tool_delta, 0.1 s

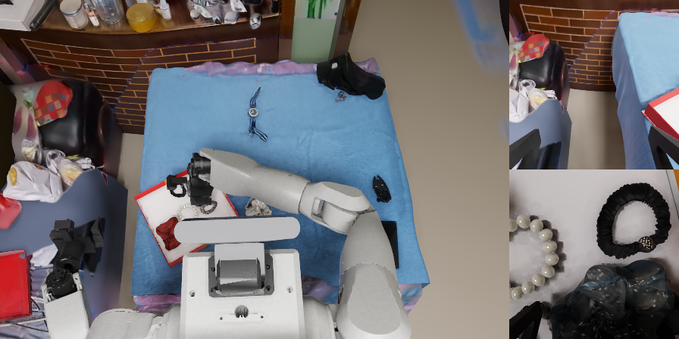R -219 1313 537, -23 97 -4, -14 1 99, 89. L -531 1183 392, -4 37 93, 100 0 4, 89. Camera 1343, -2 90 43, 100 2 0

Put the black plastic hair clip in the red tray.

R496510494497499501501 L500500500500500500500
